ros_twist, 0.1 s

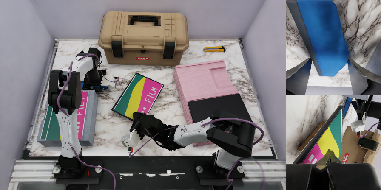R 225 62 85, 50 72 -48, 28 38 88, 0. L 428 302 14, 5 1 -100, -100 7 -5, 66. Camera -156 25 960, 49 0 -87, 0 -100 0

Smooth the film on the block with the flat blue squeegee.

right_twist: {linear: {x: -0.002, y: -0.003, z: -0.033}, angular: {x: 0.03, y: -0.01, z: 0.03}}
right_gripper: {position: 0.000}
left_twist: {linear: {x: 0.000, y: 0.000, z: 0.000}, angular: {x: 0.00, y: -0.02, z: -0.05}}
left_gripper: {position: 0.048}
